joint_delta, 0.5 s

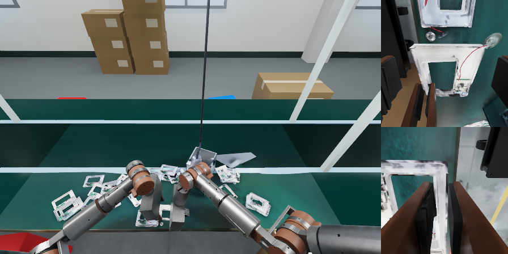R joints -62 112 70 -54 2 80 129, 476 71 70, -1 20 -98, -100 -2 1, 10. L joints -102 -98 130 -95 -8 101 -146, 502 130 102, 0 -16 -99, 100 1 0, 71. Torso joints 581. Base. Camera 153 1 865, 75 0 -66, 0 -100 0

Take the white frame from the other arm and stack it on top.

R500500500500500500500496 L500508505508493488494501 B500500500
